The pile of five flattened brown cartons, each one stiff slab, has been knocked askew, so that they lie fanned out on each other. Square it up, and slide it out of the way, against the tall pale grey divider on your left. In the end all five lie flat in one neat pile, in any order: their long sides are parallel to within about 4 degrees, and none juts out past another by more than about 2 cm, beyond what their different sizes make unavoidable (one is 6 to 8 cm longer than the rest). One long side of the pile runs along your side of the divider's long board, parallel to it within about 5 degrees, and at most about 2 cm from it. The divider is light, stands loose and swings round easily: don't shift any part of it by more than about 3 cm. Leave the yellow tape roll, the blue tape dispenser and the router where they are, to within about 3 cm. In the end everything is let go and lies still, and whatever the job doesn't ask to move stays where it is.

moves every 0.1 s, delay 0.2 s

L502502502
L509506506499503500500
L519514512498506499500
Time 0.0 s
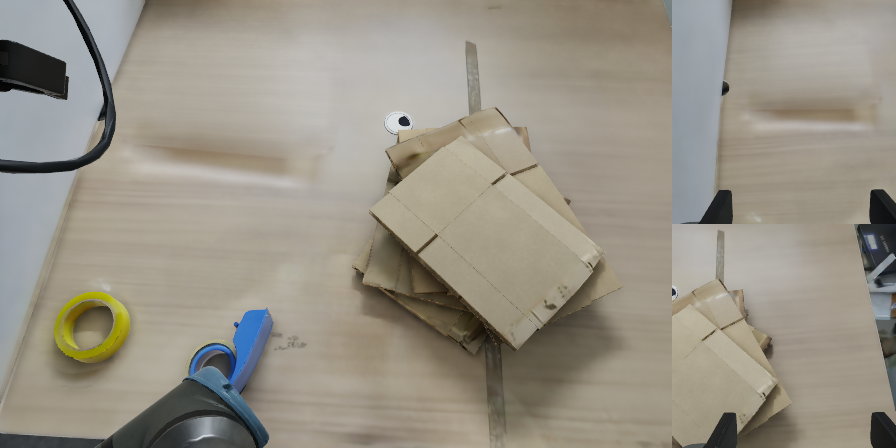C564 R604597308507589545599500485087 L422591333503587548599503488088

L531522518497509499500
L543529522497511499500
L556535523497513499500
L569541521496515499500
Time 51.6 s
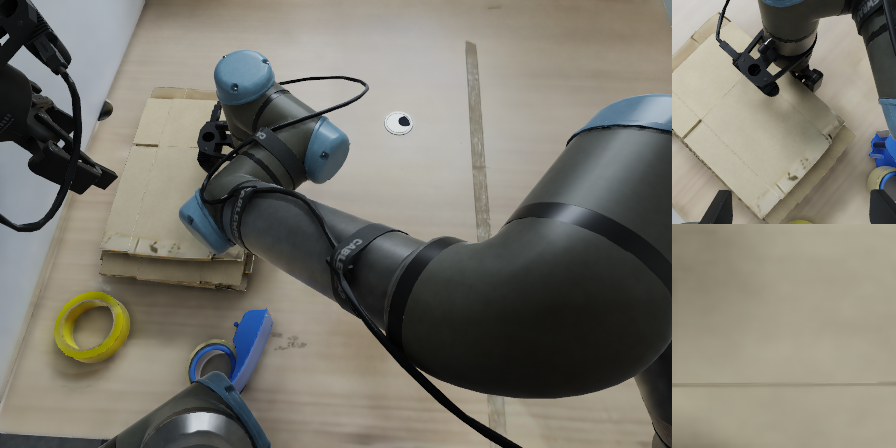C564 R465701362497600501510500599087 L427618331524595519562500421088

R497501500 L499499499
R497500500 L498498499
R497500500 L499499499500499500500
R497500500 L499498499
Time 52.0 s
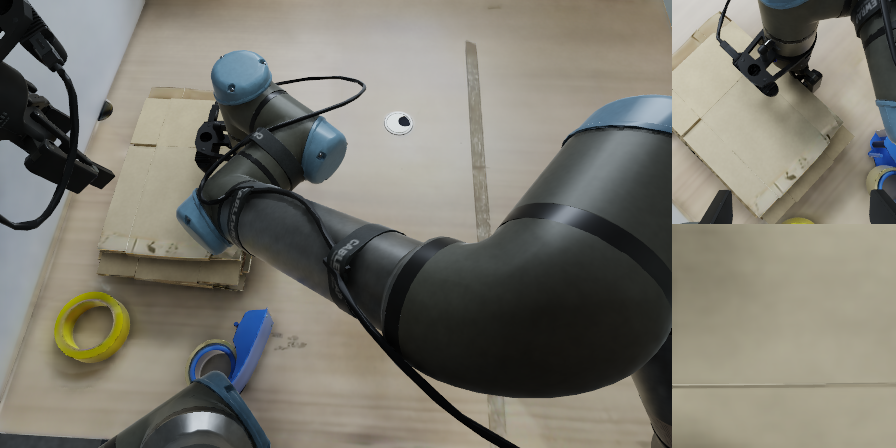C564 R464701362497600501510500599087 L427618331524595519562500422088

R497501500 L499498498500498500500
R497501499 L498499498
R498501499 L498498499
hold
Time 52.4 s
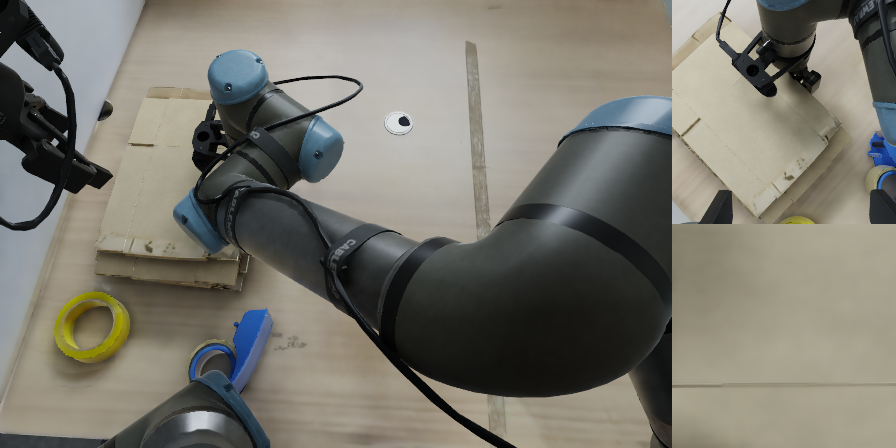C564 R463701362497600501510500599087 L426617331524595520563500423088

hold
hold
hold
R494500500499500498500
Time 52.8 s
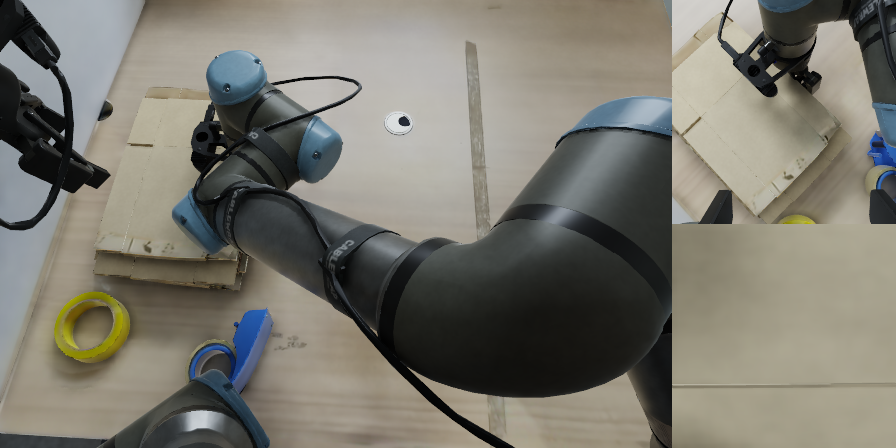C564 R462701362497600500510500599087 L426617331524595520564500423088

R488500501499500496500
R483500502500500495500
R484500501500500495500
R484500501500500495500
R485500501499500495500
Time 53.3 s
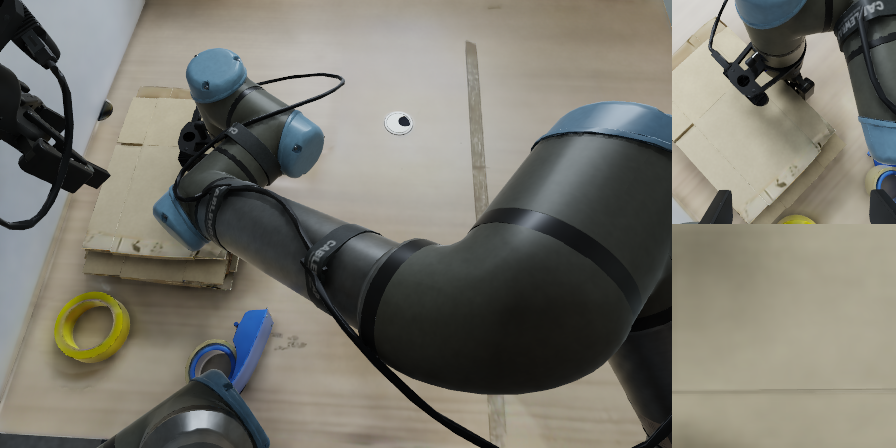C564 R458701362502600499510500599087 L426617331524595520564500423088

R485500502500499495500
R485500502500500495500
R484500502500500495500
R484501501500500496500
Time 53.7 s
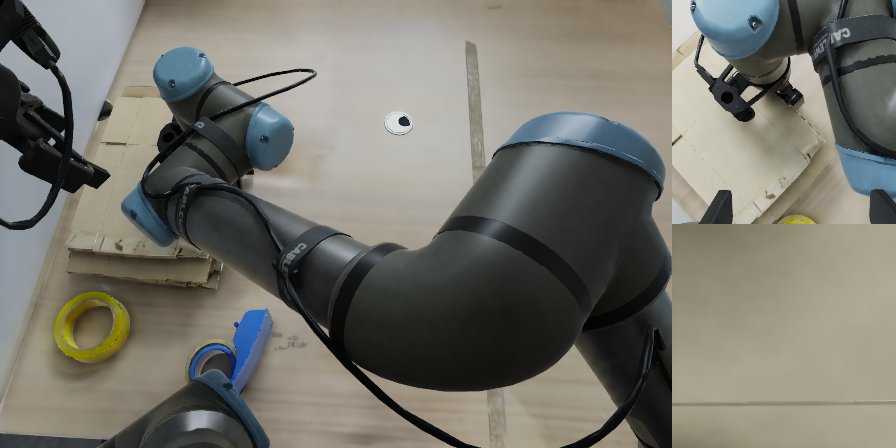C564 R452701363508600499510500600087 L426617331524595520564500423088

R484500501500500496500
R485500501500500496500
R490500501500500497500
R492501501500500498500
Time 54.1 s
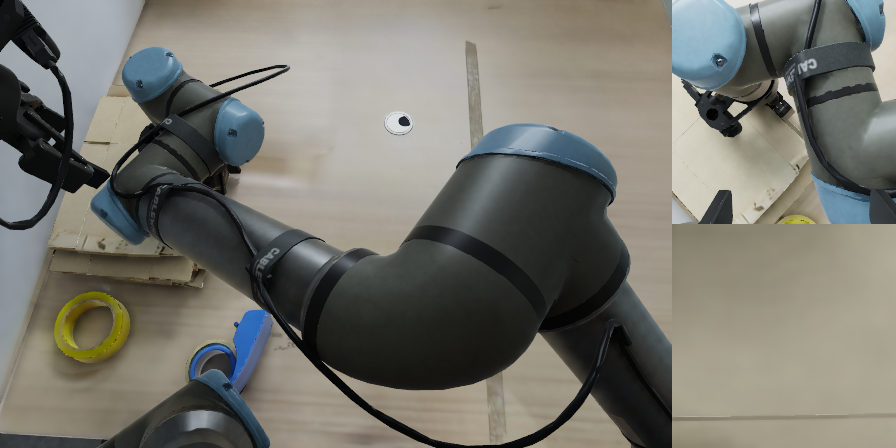C564 R447701364513599498510500600087 L426617331524595520564500423088

R492501501
R491501501
R493500501
R495500500
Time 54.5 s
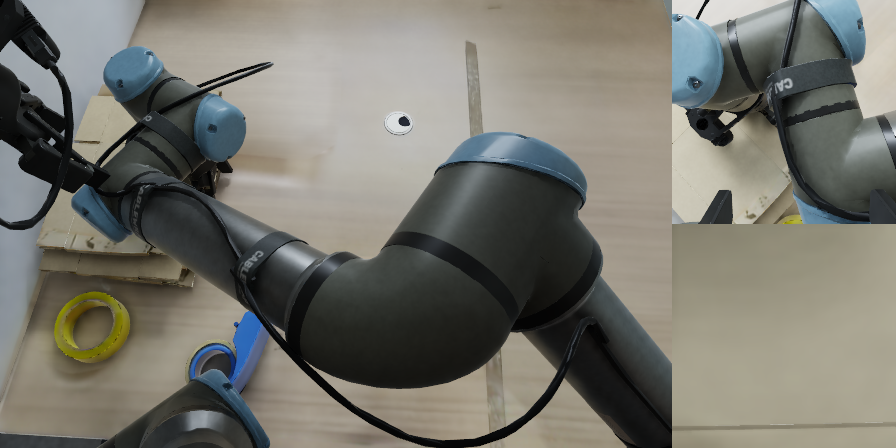C564 R443701364516599498510500599087 L426617331524595520564500423088

R496500500
R503500499500500504500
R507499499500500508500
R510498500501500510500
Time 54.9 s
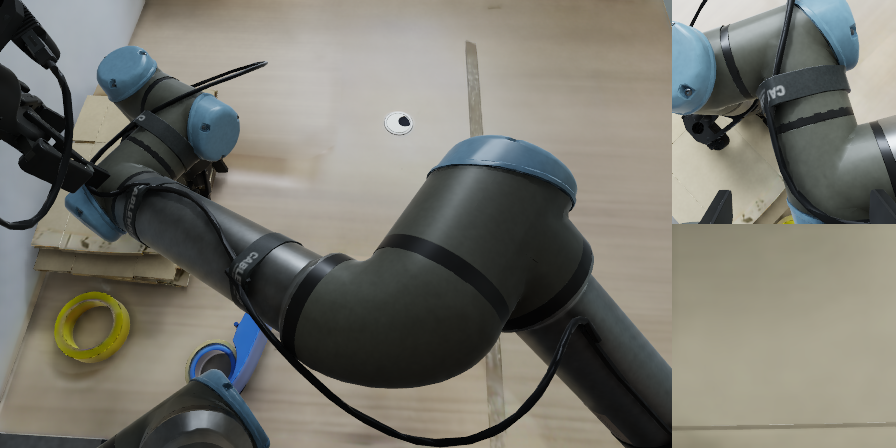C564 R441701364515599498510500599087 L426617331524595520564500423088

R509490502501500509500
R509487501501500508500
R509483501501500508500
R509484501501500508500
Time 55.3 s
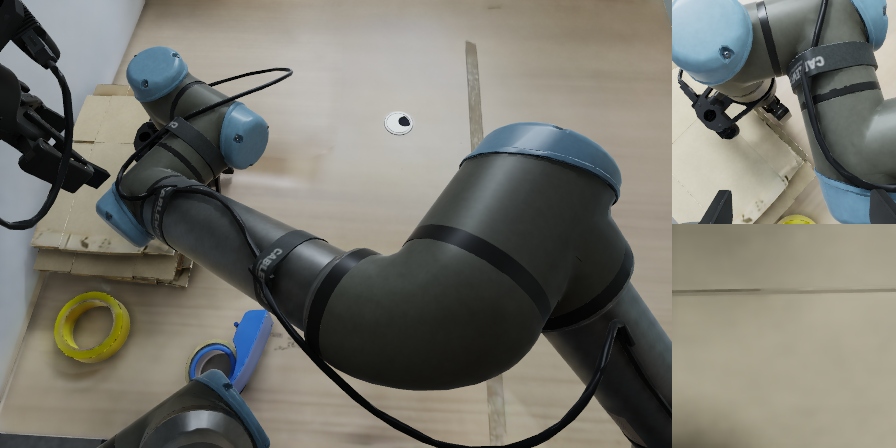C564 R444700363503600499510501600087 L426617331524595520564500423088

R509483501501500508500
R508484501501500507500
R505489501501500504500
R503494501
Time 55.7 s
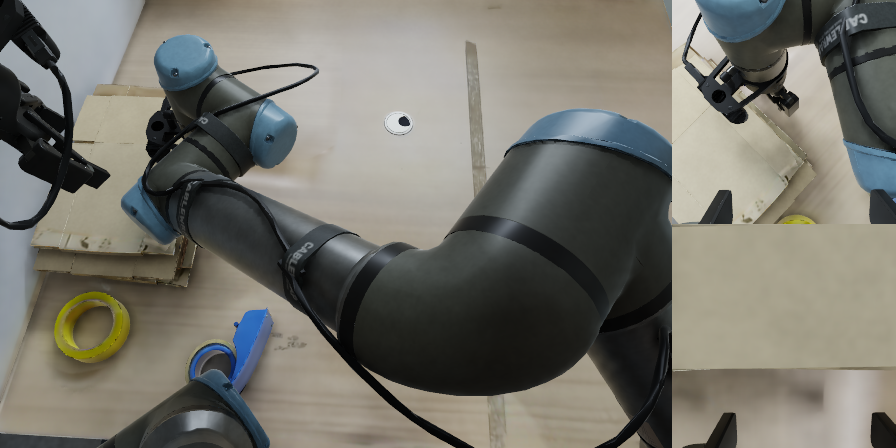C564 R447694363494600500510500600087 L426617331524595520564500423088

R501498501
R501498501
R501498501
R501498501
R501498501
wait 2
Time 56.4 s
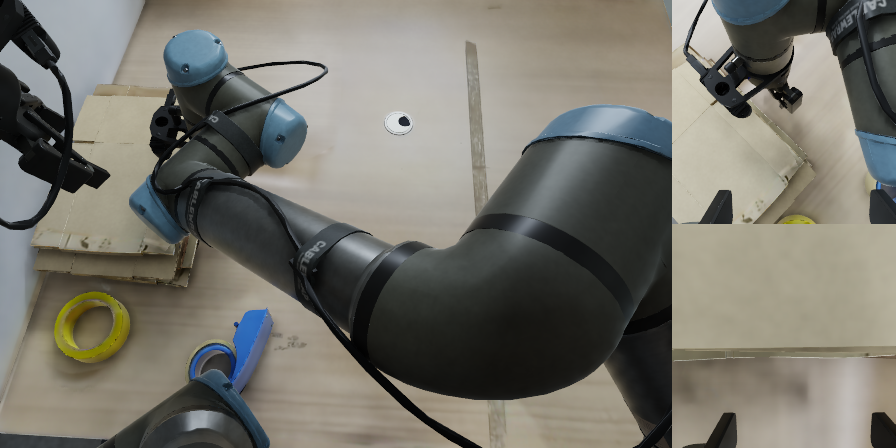C564 R448693363492600501510500600087 L426617331524595520564500423088

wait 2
R502500501499501502500
R507498503499501506500
R513494505498502512500
R520488507498502517500
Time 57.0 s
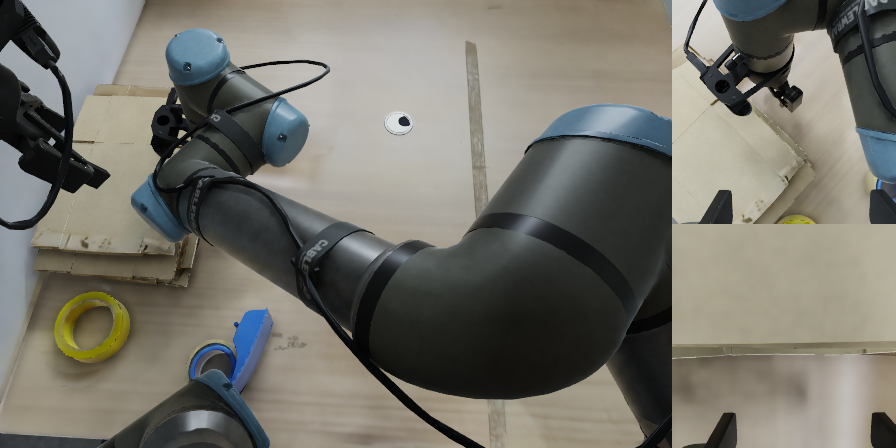C564 R449693364490599500510501599087 L426617331524595520564500423088

R527483507498503522500
R533476506500502525500
R539470503501502527500
R542465498503501527500
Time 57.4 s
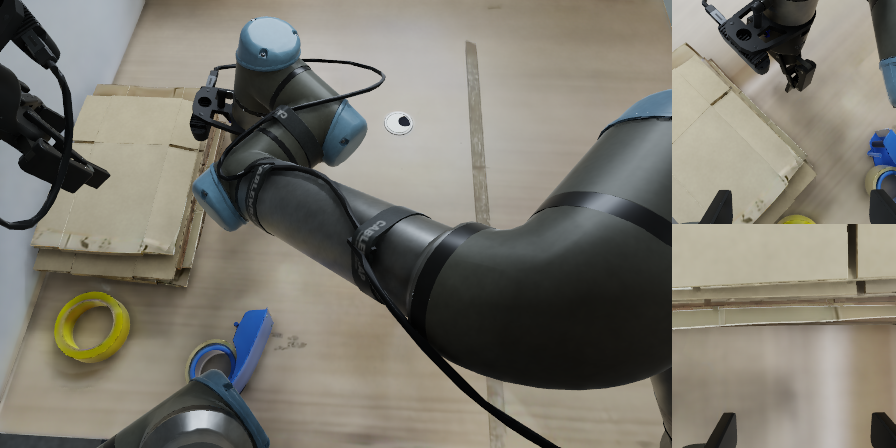C564 R458687366465594500513505599087 L426617331524595520564500423088

R544462493504500526500
R542462489505499523500
R538465487506498520500
R530473487505499515500
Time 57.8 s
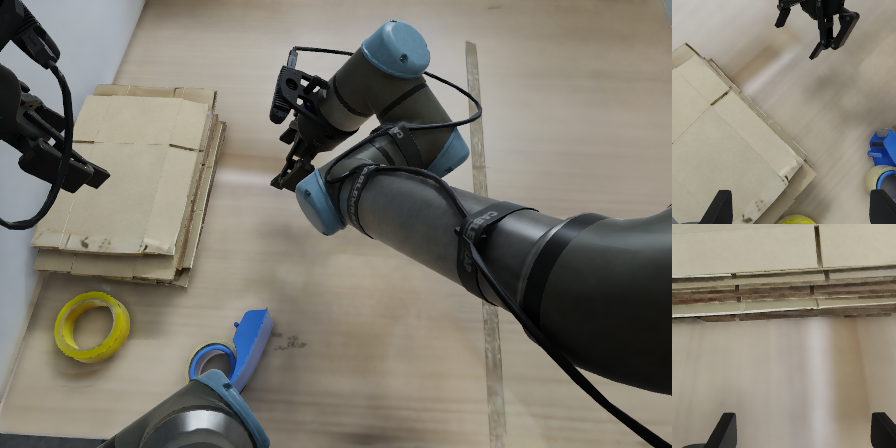C564 R474674364437577504511504599087 L426617331524595520564500423088

R520483490504499510500
R508492496501500504500
R502498499
hold
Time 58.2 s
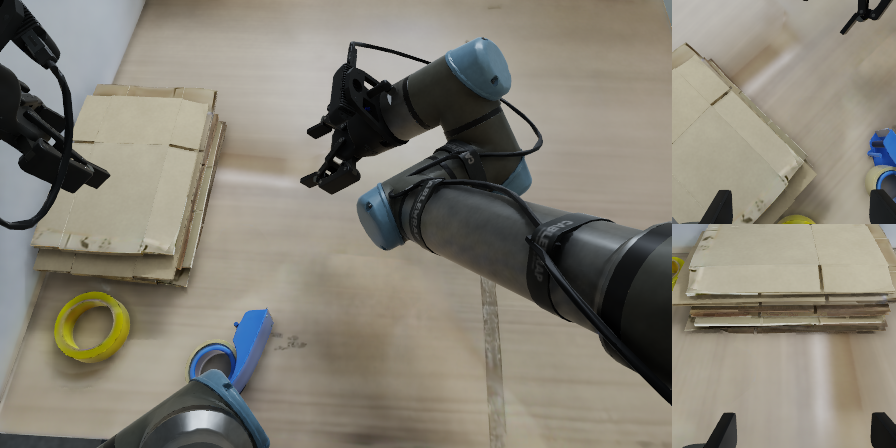C564 R482667360426567507510500599087 L426617331524595520564500423088

hold
hold
hold
hold
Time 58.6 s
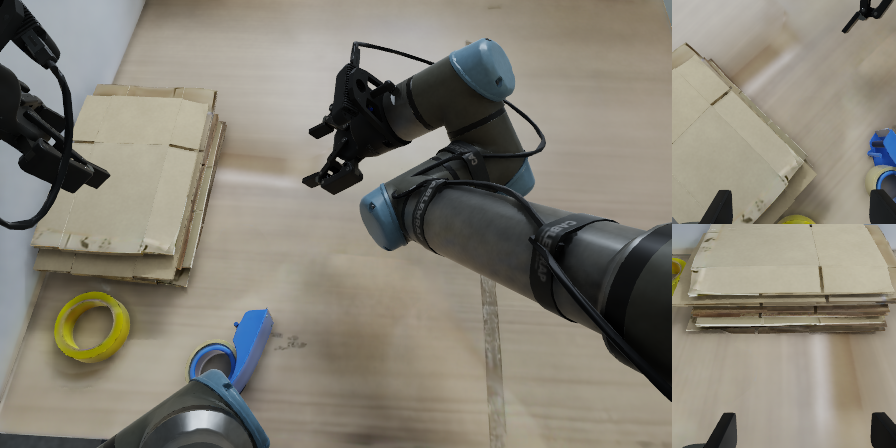C564 R482667360426567507510500599087 L426617331524595520564500423088

hold
hold
hold
hold
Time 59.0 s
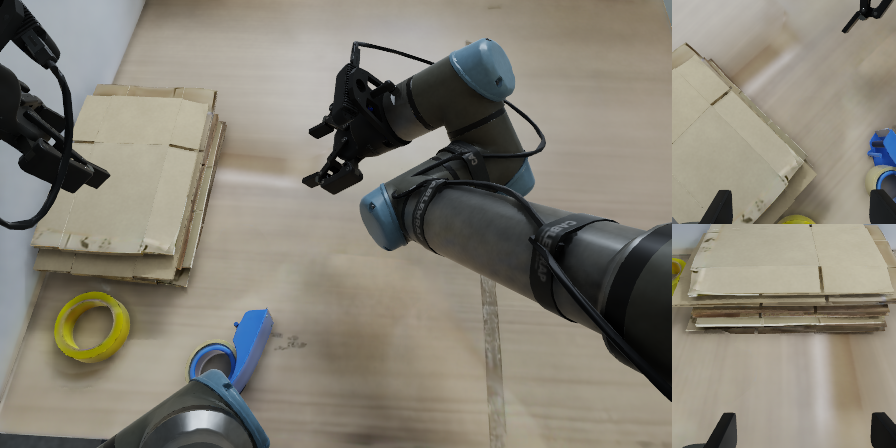C564 R482667360426567507510500599087 L426617331524595520564500423088

hold
hold
hold
hold
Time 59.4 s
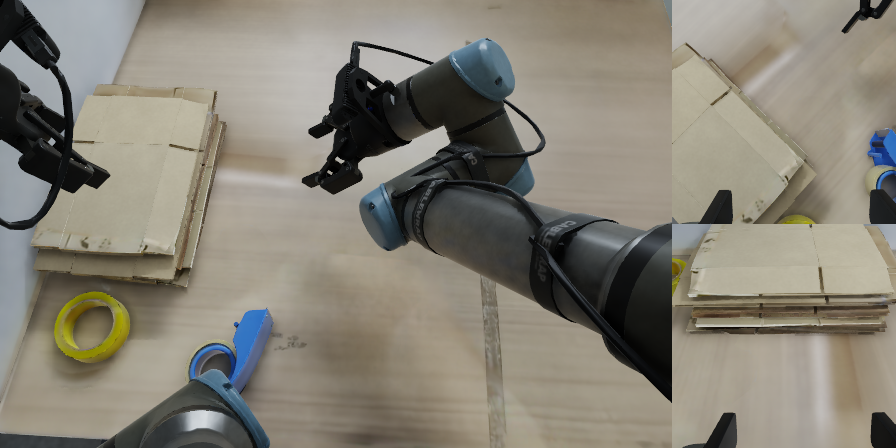C564 R482667360426567507510500599087 L426617331524595520564500423088

done
